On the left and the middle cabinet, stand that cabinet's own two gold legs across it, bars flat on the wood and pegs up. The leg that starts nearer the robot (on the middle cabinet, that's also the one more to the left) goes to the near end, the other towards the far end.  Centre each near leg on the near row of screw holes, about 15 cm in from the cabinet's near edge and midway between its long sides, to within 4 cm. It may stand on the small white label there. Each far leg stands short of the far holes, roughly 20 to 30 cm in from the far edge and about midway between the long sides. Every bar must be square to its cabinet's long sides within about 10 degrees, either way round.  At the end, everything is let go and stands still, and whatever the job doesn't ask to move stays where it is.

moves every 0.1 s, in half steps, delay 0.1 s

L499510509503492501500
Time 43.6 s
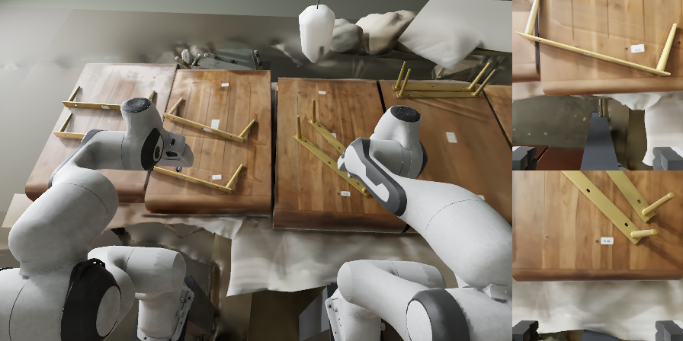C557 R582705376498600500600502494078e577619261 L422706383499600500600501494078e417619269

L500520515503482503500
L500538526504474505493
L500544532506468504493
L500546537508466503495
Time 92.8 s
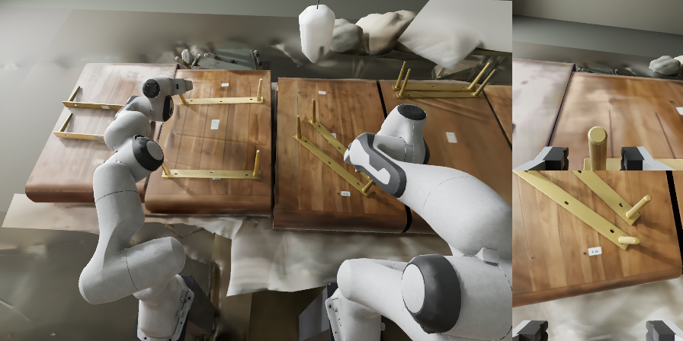C557 R590711385497600501597503474070e577615274 L399745526506565576600491500034e397690379

R531522535501524502495 L512466450496500500500
R536526537501522502500 L512458444
R535528540501522502500 L510454444488500503512
R533524540501524502494 L523464444482502503512
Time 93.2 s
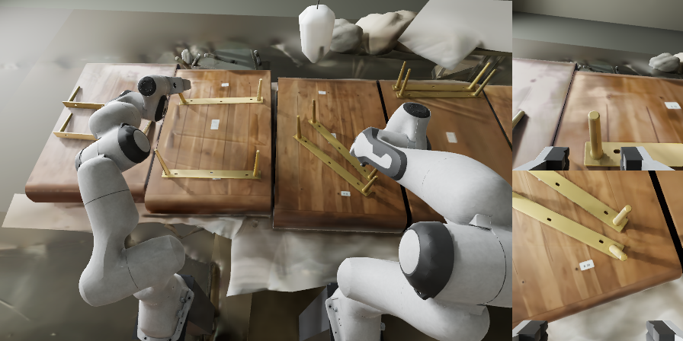C557 R597716392496600502591505458066e578613285 L400737517506568574600492500039e393671375

R533524539500524500494 L530466445480502504507
R535526540501524502496 L525456445482502503509
R535526540501524502500 L523462444480502504509
R535526538501522502500 L527464444479502502506
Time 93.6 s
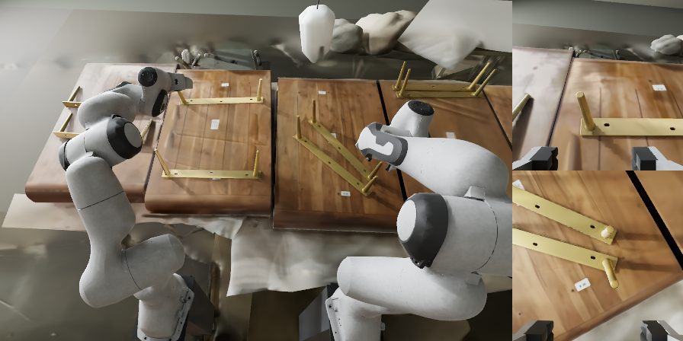C557 R604721399496600504582506442050e580613296 L406730507505577563600494499055e394656369

R535526540501522502496 L528460446480502504509
R533526540501524502500 L527460444480502504509
R535524538501524502500 L523464445482502503506
R531526535501522502505 L521464451482502503509
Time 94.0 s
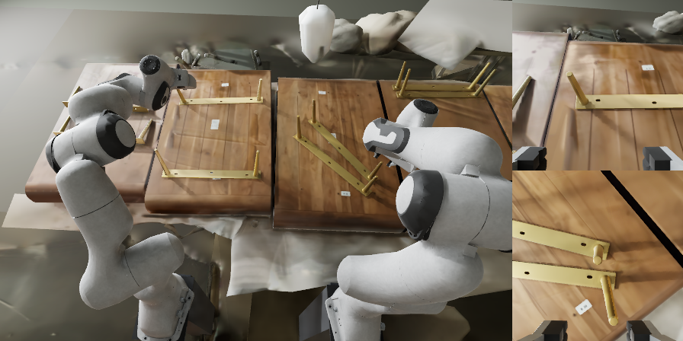C557 R610726406496600505572506431043e583614306 L411723497503585553600497499064e395646362

R523524530501518502500 L518470458486502501509
R520520522500514500500 L516476465488502503506
R516516519500512500500 L514482471490502502500e516474481
R513512516500510500500 L509486475492502501500
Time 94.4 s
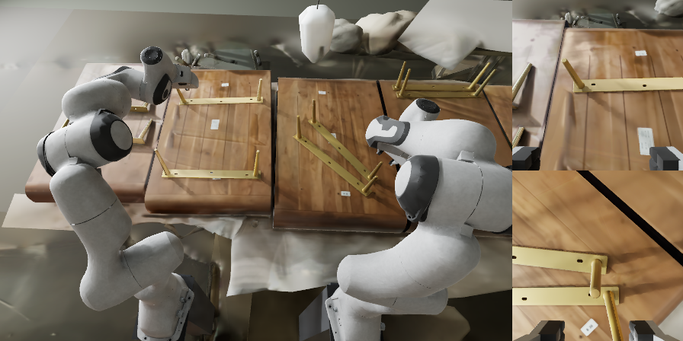C557 R615730411496600505563507422043e585616314 L415717490502590545600498498073e397639357

R509514512501508502500 L510488481494502500500
R506514509501506502500 L507492484
R504516505502506499500 L505492485494500500500
R504514505502506499500 L505490485
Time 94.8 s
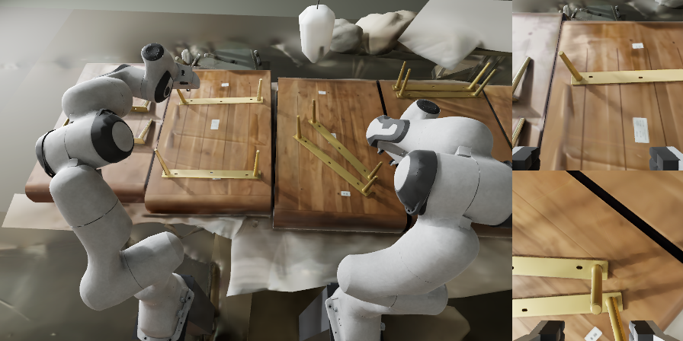C557 R617733413495600506558508419043e586617317 L417715487502591541600499498073e399636355

R504514505500506500500 L505488485494500502500
R504514505 L507490486
R504508505 L504494490
R501504504 L502496495
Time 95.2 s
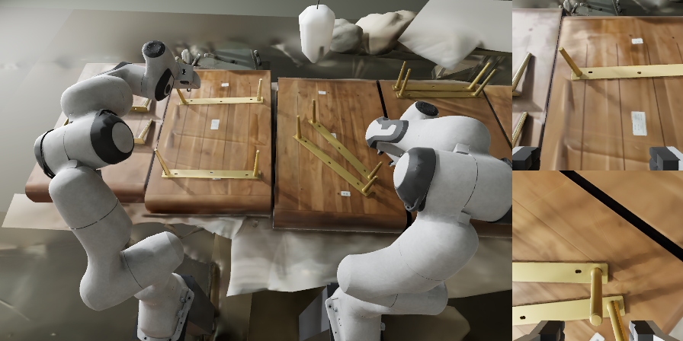C557 R618735414496600506556507417043e586618319 L418713484501592538600500498073e400635353

hold
hold
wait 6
R500520500500502500500
R498538501
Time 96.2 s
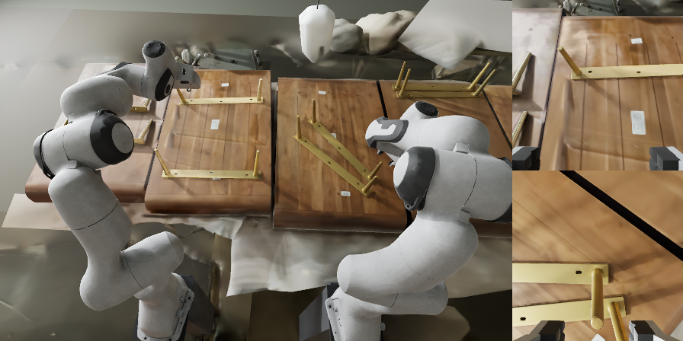C557 R618736415495600506555508417043e587618320 L418713484501592538600500498073e400634353

R498532501
R497524503
R497516503
R498526501500502500500
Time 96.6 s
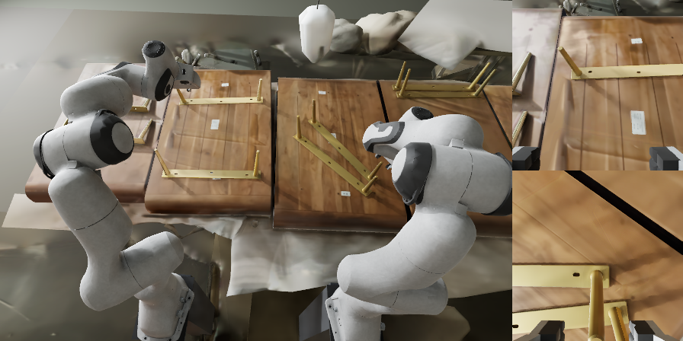C557 R618742415496600506555508417043e587620325 L418713484501592538600500498073e400634353

R498526501
R498512501
R496508501
R496510501
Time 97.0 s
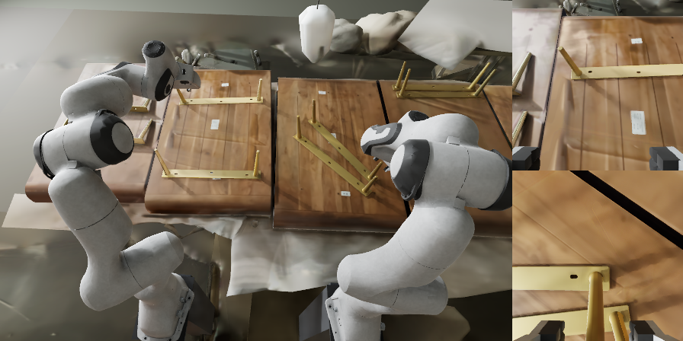C557 R618746415496600506554507416043e588622327 L418713484501592538600500498073e400634353

R498516501
R498516501
R498514501
R498506501503500501460
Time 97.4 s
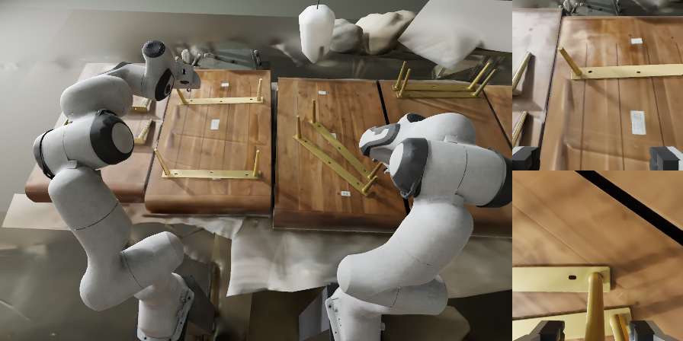C557 R617749415496600506554507416043e588622329 L418713484501592538600500498073e400634353

R498502501503500501460
R500498500500500500472
R499498498500500500486
R499498498500500500486
